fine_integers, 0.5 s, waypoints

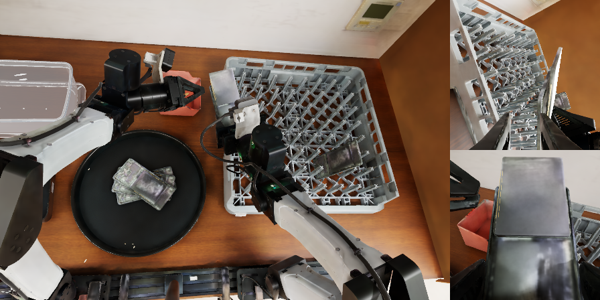R 383 -127 192, 91 26 -33, 30 -95 8, 73. L 435 -39 211, 36 -89 -26, -33 -39 86, 24. Camera 48 -12 760, 39 -15 -91, -3 -99 15
38294,-12739,19213,-24335,-4407,-17536,7275,43540,-3907,21058,18771,-776,5963,2434

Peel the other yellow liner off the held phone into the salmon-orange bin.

38504,-12899,18408,-24504,-4039,-17259,5364,44723,-5280,22778,18626,-500,6304,2530
